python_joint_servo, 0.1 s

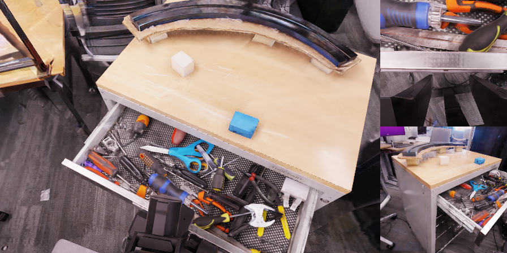R joints 18 47 23 -43 7 15, 176 34 -75, 39 -1 -92, 2 -100 2, 42. Camera 107 -30 591, 45 23 -87, 46 -89 0
arm.servo_j([0.313, 0.829, 0.393, -0.750, 0.130, 0.262])
arm.gripper.move(0.042)

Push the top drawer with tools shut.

arm.servo_j([0.286, 0.912, 0.404, -0.633, 0.133, 0.231])
